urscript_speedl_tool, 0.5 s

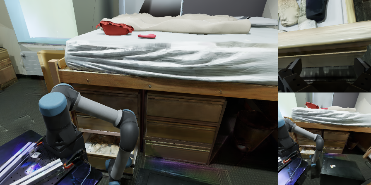R -116 1258 991, -10 82 56, 96 22 -16, 85. Camera 1432, 0 48 88, 100 0 0

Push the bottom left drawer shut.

speedl(in_tool([0.050, -0.001, 0.033, 0.00, 0.02, 0.01]), a=5)
rq_move(1)
